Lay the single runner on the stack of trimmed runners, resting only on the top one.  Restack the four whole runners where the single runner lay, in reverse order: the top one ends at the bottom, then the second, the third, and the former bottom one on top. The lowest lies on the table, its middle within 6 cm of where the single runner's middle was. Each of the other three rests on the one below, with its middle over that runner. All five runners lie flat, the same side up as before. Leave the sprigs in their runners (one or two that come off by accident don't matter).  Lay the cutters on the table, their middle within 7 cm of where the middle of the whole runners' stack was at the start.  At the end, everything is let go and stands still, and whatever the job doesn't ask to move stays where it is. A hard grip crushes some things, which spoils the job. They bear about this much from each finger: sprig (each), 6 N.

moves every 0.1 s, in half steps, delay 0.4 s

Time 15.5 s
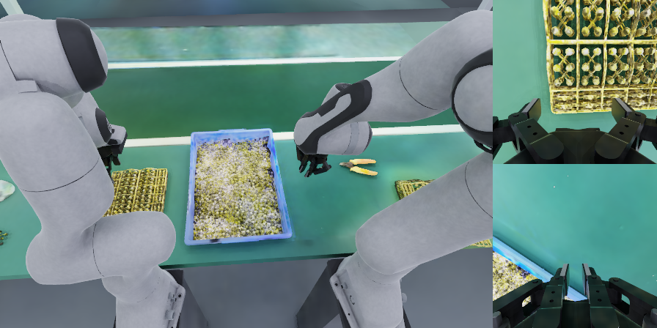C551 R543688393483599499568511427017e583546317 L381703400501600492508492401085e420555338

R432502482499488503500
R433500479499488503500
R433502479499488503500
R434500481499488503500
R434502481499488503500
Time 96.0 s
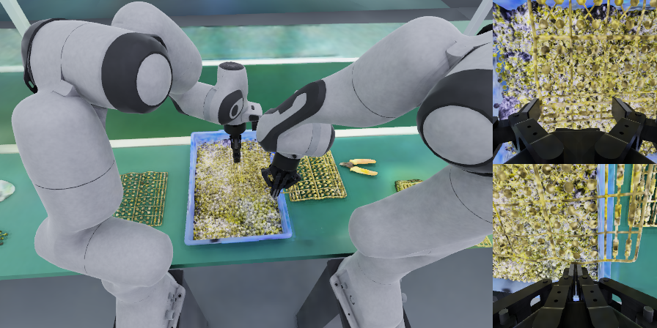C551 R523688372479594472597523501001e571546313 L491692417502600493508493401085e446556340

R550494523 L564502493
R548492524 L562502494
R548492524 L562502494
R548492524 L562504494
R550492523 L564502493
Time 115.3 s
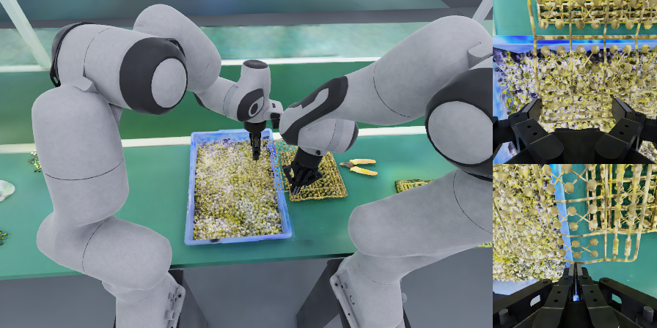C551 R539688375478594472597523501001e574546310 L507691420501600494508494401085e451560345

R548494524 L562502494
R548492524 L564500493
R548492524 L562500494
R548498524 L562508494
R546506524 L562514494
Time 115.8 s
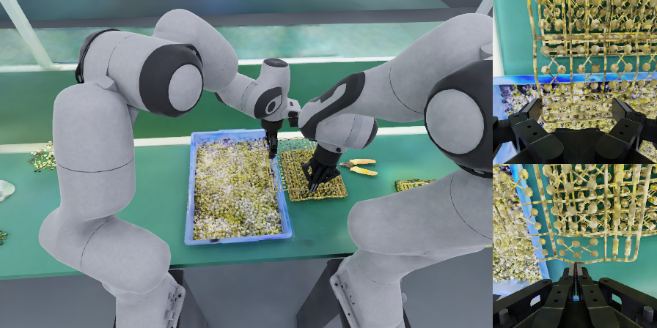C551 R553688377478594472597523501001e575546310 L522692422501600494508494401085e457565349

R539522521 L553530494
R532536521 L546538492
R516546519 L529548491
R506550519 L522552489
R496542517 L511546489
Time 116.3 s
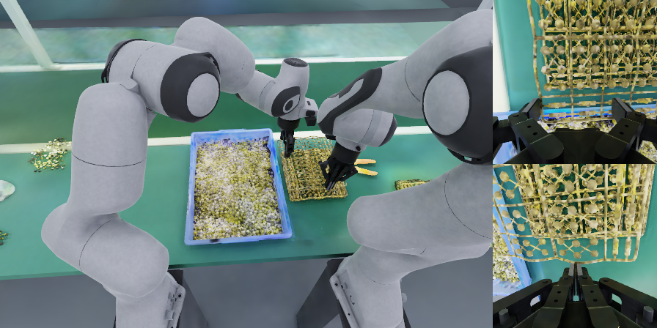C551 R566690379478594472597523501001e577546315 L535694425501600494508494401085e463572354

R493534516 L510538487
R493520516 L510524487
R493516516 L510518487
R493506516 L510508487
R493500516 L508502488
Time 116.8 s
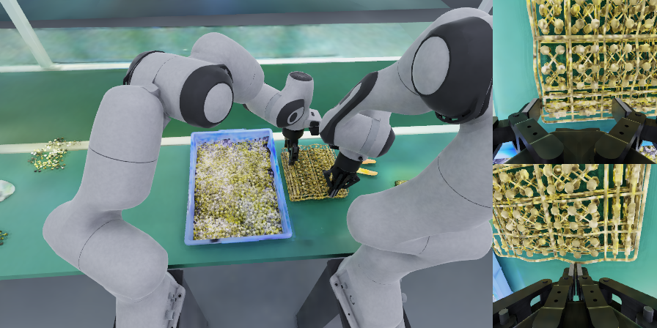C551 R569702380478594472597523501001e580547329 L538706425501600493508493401085e467579358

R497496510 L506500493
R499496503 L504500499
R502496495 L501500504
R504496488 L499500507
R504490483 L494492513
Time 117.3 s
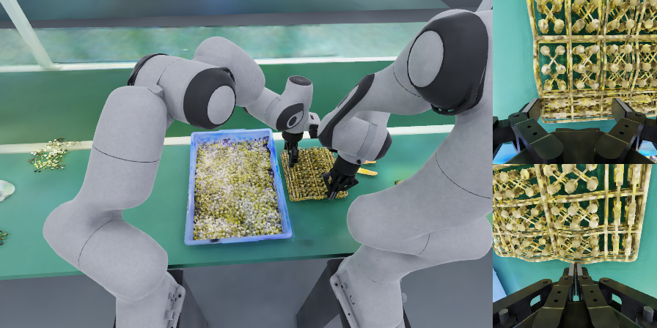C551 R569704380478594472597523501001e580548332 L538708425501600494508494401085e468580359

R503484486 L494484513
R503460490 L497460508
R501442493 L499440503
R502456495 L497456499
R500486494 L497488497
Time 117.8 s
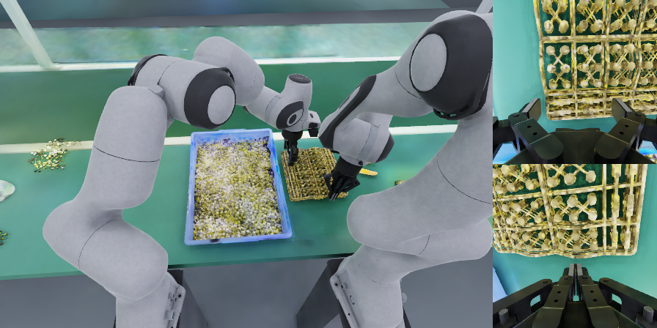C551 R570702378478594474597523502001e580547327 L538707428501600493508493401085e468580359

R502510495 L499512496
R502506499 L500504500
L499494503
hold
hold
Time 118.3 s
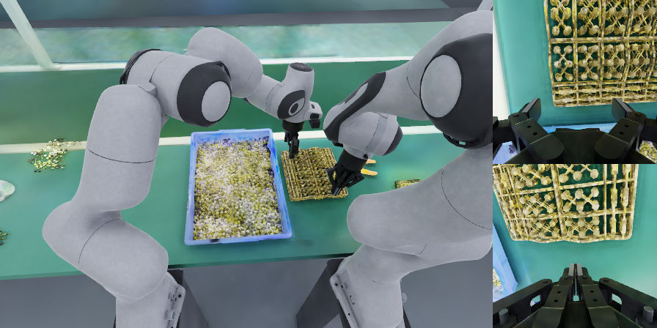C551 R570695377478594474597523501001e578546317 L538700428501600493508493401085e466577357

hold
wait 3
R500494500500502500540 L496476500
R500488500500502500540 L491450499
R504484505502496499540 L474434495
R508484510502488499540 L465442493
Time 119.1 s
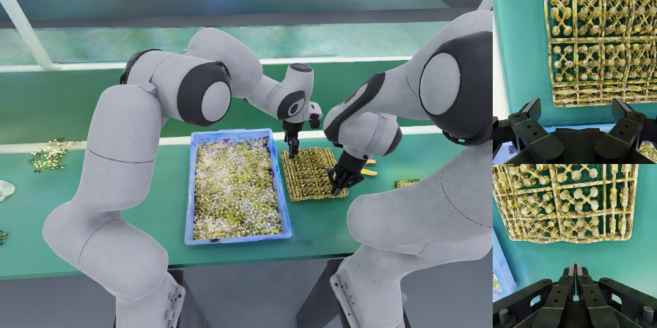C551 R570695377478594474597524501001e578546317 L537700428501600493508493401085e465576356

R516492519503482497540 L451466492
R521498526503478497540 L445474492
R522504528503476497536 L440478490
R522504528506476498527 L442480491
R523502530506476498518 L442484491
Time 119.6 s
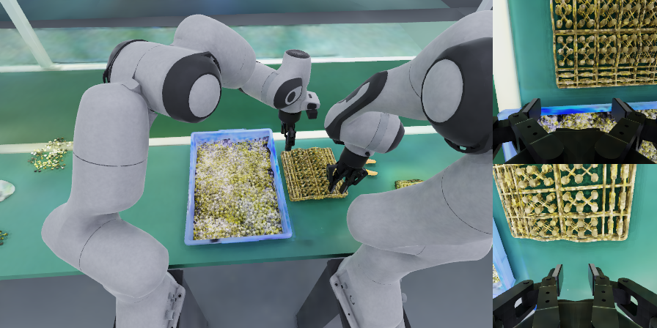C551 R572692379480595474597523509041e578546315 L531687428500600494508494401085e461569352

R521502526506478498509 L442484491
R522504528505478496500 L441480492
R523504530506476498500 L441480492
R522502528506476498500 L441482492
R522504528506476498500 L439484492
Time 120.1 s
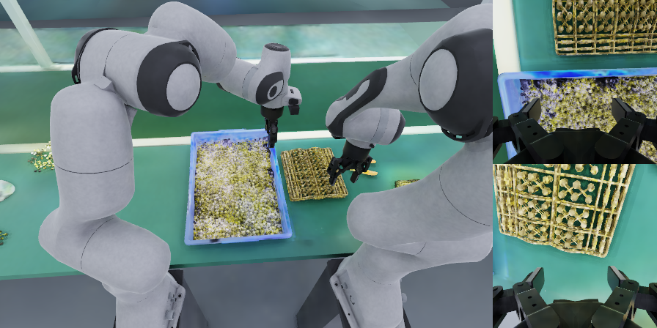C551 R578692386489596475593519532076e579546319 L515683427500600493508493401085e454562346

R522504528506476498500 L465490495
R520504529506476500500 L491496495
R523502530506478500500 L509502496
R522504528506478500500 L506500498
R522504528506476500500
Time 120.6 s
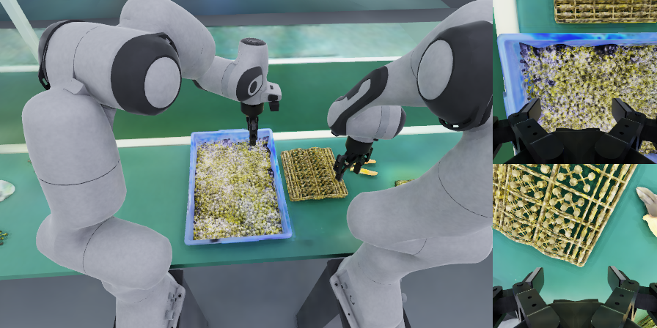C551 R584692392496598478583515553076e580546323 L500679426500600493508493401085e448557341

R521504530506476500500
R523502530506476500500
R520504529507476501500
R522504528507476501500
R522504528505476502500
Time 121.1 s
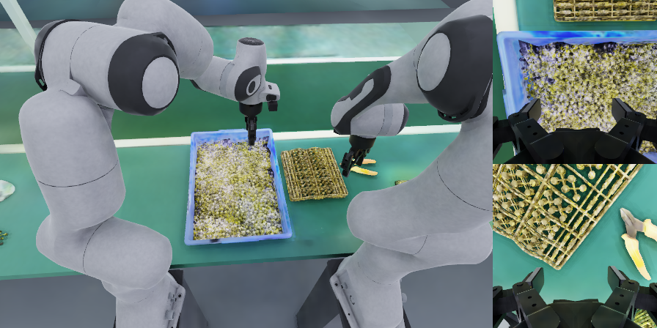C551 R590692399501599484570511571076e582547327 L501679425501600493508493401085e448557340

R521504530504478500500
R521504530507478501500
R521504530507476501500
R522504528505476502500
R521502530505476502500
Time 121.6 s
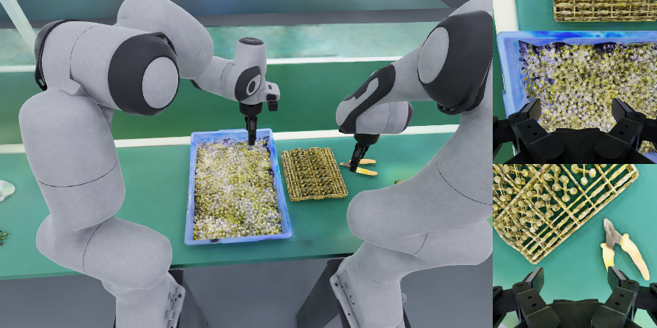C551 R595692406503599489552508585076e583547330 L501679425501600493508493401085e448557340

R521504530506476504500
R522506528506476504500
R520506529506478504500
R515526526506482504500
R510540520503486503500
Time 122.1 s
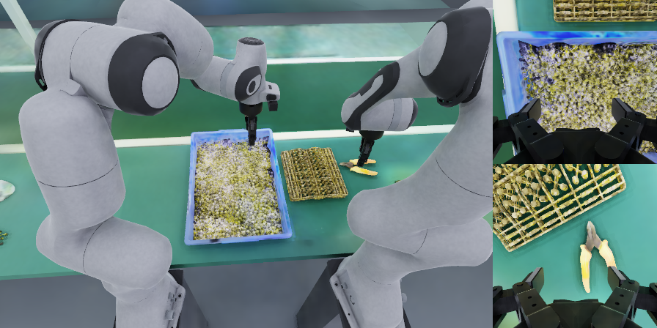C551 R601692414503600496531503595076e586549335 L501679425501600493508493401085e448557340

R508542514501490502500
R504530511
R502522506
R500524500
R501522502
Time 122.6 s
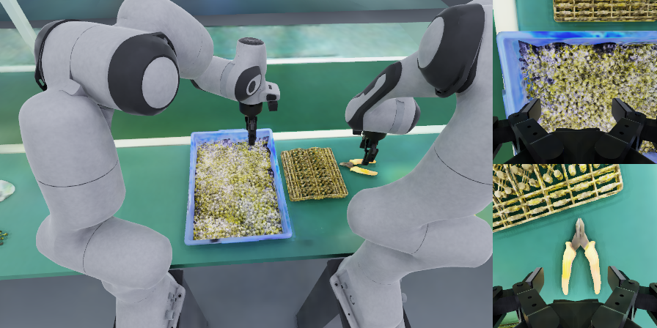C551 R605698418501600499516501599076e589551341 L501679425501600493508493401085e448557340

R499518503
R499516503
R499518503
R500518504
R500512504
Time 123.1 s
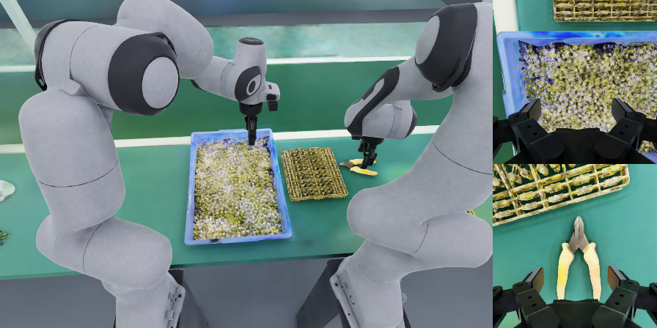C551 R605703419500600499515501599076e591553346 L501679425501600493508493401085e448557340

R499506503
hold
hold
R500512504
R500520504502498499500
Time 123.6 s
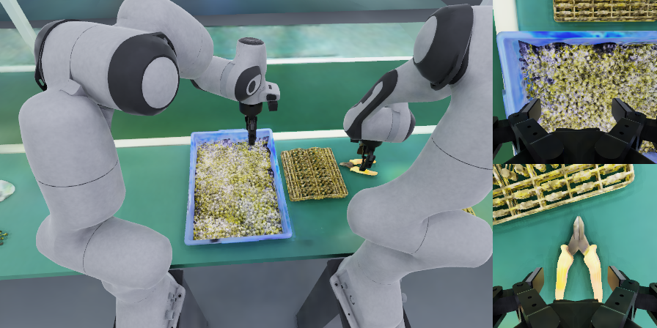C551 R605706419500600499515501599076e592555349 L501679425501600493508493401085e448557340

R500526504
R501522504
R500516504
R500514504
R499518503
R501516502
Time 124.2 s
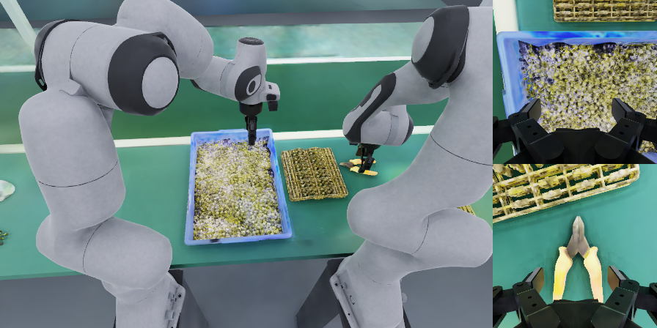C551 R605709419501600500514500599076e593556352 L501679425501600493508493401085e448557340

R501510502
hold
hold
hold
hold
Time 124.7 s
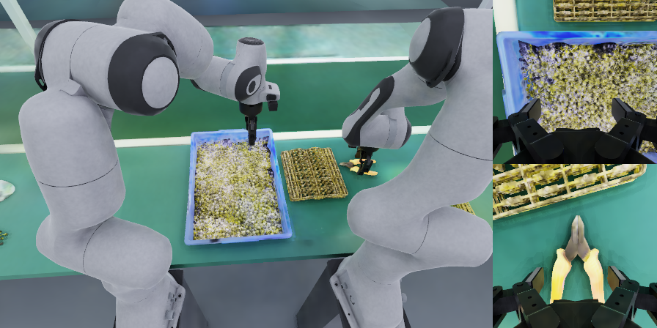C551 R605712419501600500514500599076e593558355 L501679425501600493508493401085e448557340

R499500503500498500460
R499500503500498500460
R500502500500500500460
R499502498500500500460
R499502498500500500460
R499502498500500500460
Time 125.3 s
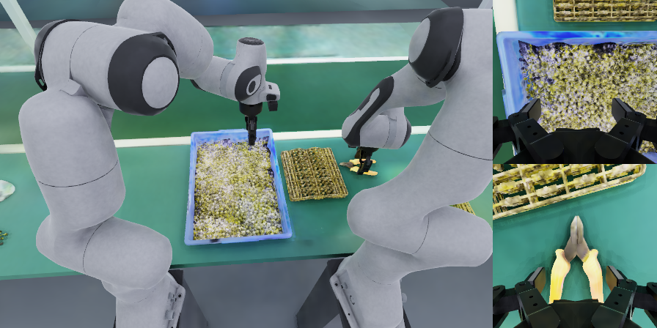C551 R605712420501600500514500599063e593558355 L501679425501600493508493401085e448557340

R499502498500500500460
hold
hold
hold
hold
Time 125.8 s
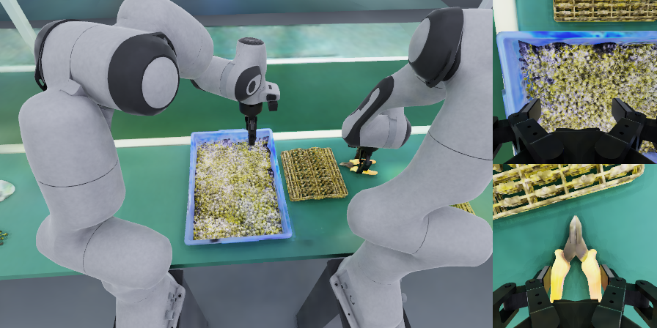C551 R605712420501600500514500599058e593557353 L501679425501600493508493401085e448557340

hold
hold
R499486498
R499470498
R499442498
R501424502
R500422500
R499428498
R497458499
R499484498
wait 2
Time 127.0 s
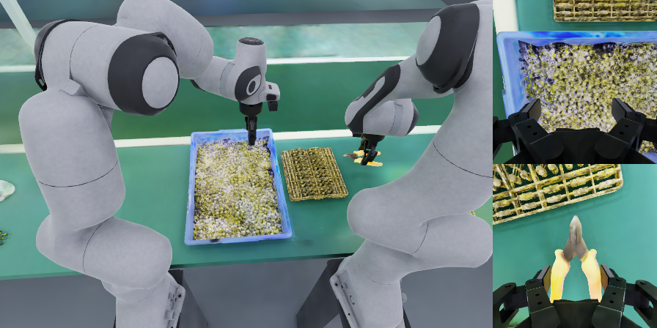C551 R605696420501600500514500599058e590552343 L501679425501600493508493401085e448557340

R500492504
R499492503
R500494500
hold
hold
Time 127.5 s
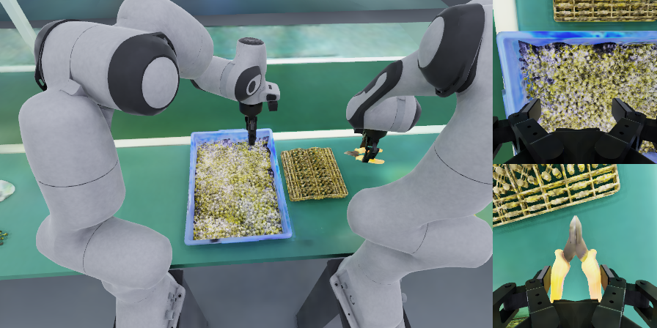C551 R605695420501600500514500599058e588550340 L501679425501600493508493401085e448557340

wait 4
R472492494 L474494495500498500500
R446484489 L451486490500494500500
R426480487 L429484485500490500500
R430482487 L433490484502490499500
R436488491 L437496482502490499500
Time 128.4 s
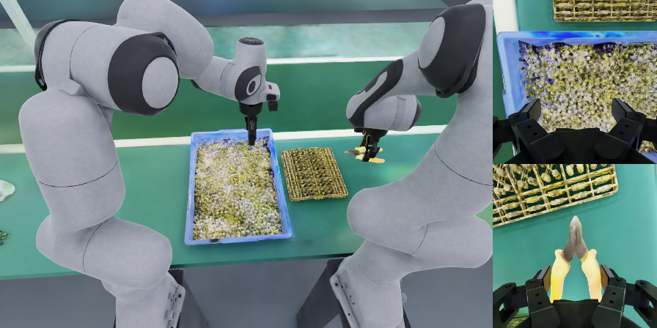C551 R604694419501600500514500599058e587550338 L500678425501600493509493401085e447556339

R434490496 L435496483502490499500
R431494500 L433492484501490502500
R431498500 L434492486500488500500
R432500502 L436494485500488500500
R432500504 L434494486502490499500
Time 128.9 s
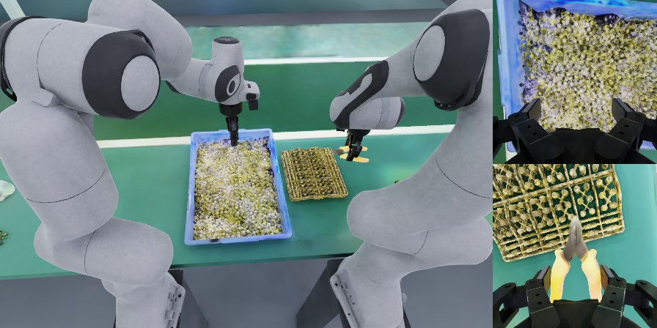C551 R586690417501600500513500599058e582548333 L482676421501600494518494402085e442551331

R431500504 L436494485503490501500
R431502504 L436494485500490500500
R432504502 L434492486500490500500
R432502502 L434492486500490500500
R433502499 L435492483500490500500
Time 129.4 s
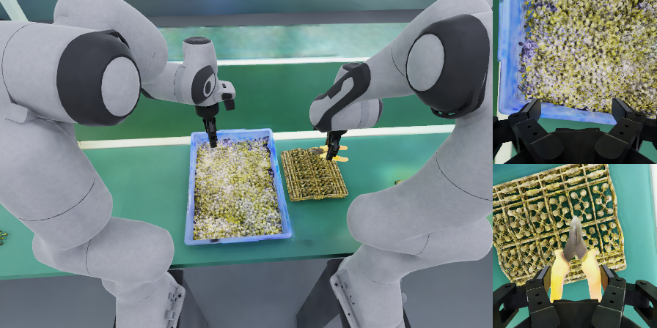C551 R568689417501600500514500599058e579548332 L464674417501600495528495404085e438549323

R431502500 L435494483500490500500
R432502497 L433494484500490500500
R432502497 L433492484501490502500
R431502495 L436492485501490502500
R431502495 L434492486501490502500
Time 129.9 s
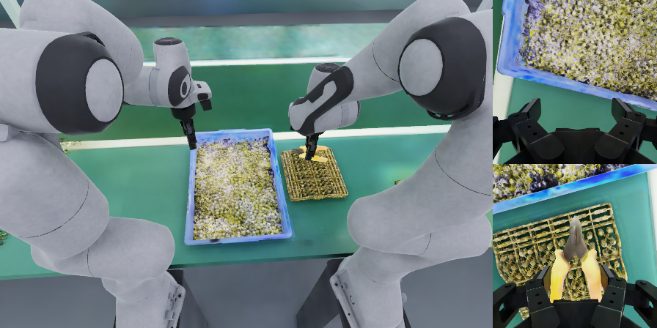C551 R549689416501600500514500599058e576549334 L447672413502600495538495408085e434547316

R431502495 L431494485500490500500
R433502495 L431492485500490500500
R432502491 L433492484501490502500
R431504489 L434492486501490502500
R431502489 L433494484501490502500
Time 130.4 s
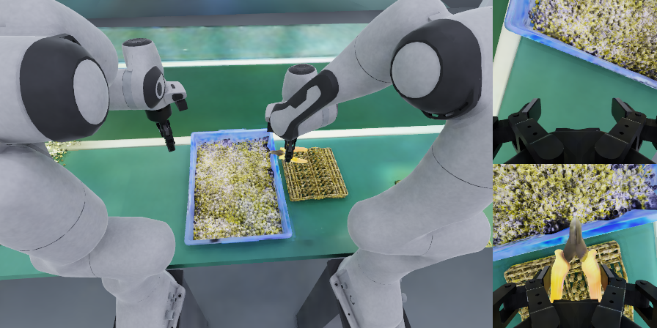C551 R532689414501600500514500599058e573550337 L429670409502600496547496412085e432546310

R433502490 L431494485500490500500
R433502488 L433492484500490500500
R432502486 L436492485500490500500
R431502485 L434492486501490502500
R434502486 L432492486501490502500
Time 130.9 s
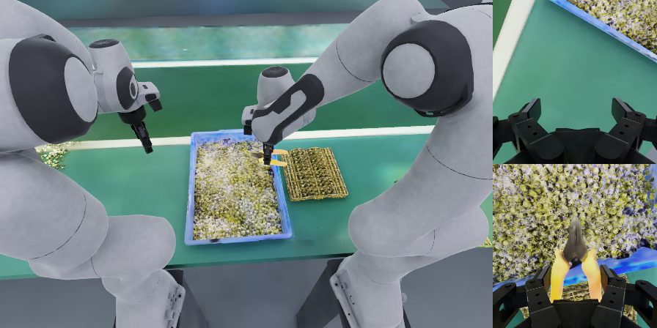C551 R514689411501600500514500599058e569552341 L412669405502600497556497417085e430546306

R433504484 L432492486499490503500
R433504484 L431492485498490501500
R433502484 L434492486498490501500
R435502483 L430494487500490500500
R433502484 L432494486500490500500
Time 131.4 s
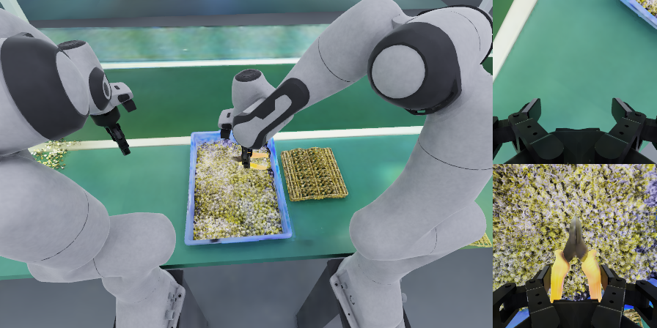C551 R496689406501600500514500599058e565554345 L394667401502600499564498423085e428546305

R433504484 L432494486500490500500
R433502484 L433494488498490501500
R433504484 L433494488499490503500
R433504484 L430494487499490503500
R433504484 L432494486500490500500
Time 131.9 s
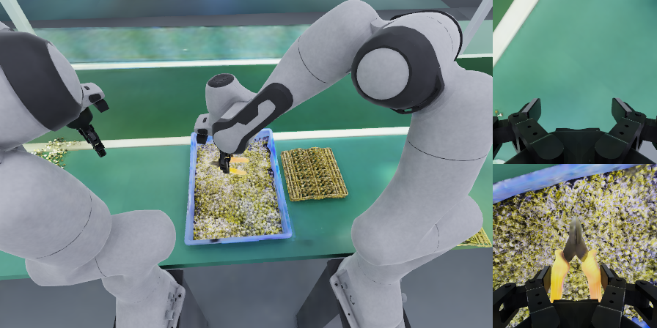C551 R479689401501600500514500599058e559558349 L377665397502600499571498430085e426546306

R433504484 L429494485500490500500
R433502484 L433494488500488500500
R434504486 L433494488498488501500
R434504486 L433494488498490501500
R434504486 L431494489500490500500
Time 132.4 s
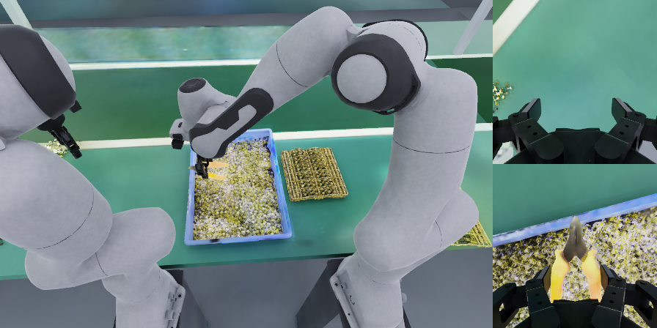C551 R462689396501600500514500599058e551563353 L359663393501600500578499437085e423547309

R431504485 L432494486500490500500
R431504485 L432494486500490500500
R433504484 L433494488500490500500
R433504484 L461496494
R433504484 L488500498
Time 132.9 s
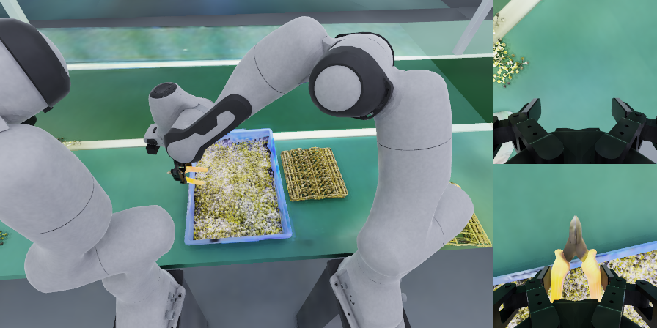C551 R445689390501600500514500599058e542569355 L342662389500600500584500446085e419548314

R431506485 L506500504
R431506485
R434510486
R435516488
R442532489
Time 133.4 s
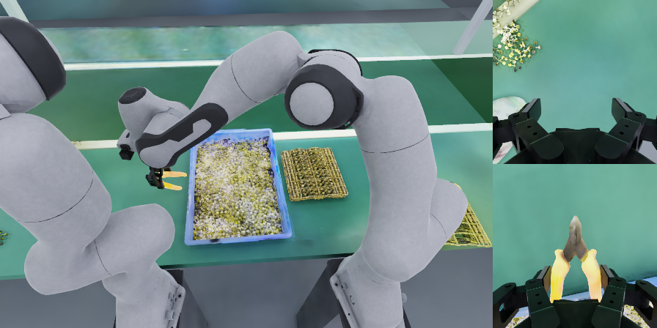C551 R427689385501600499514500599058e532578355 L333661388500600500586500449085e416549317

R446542489
R463554493
R475554497
R490538502
R493530503
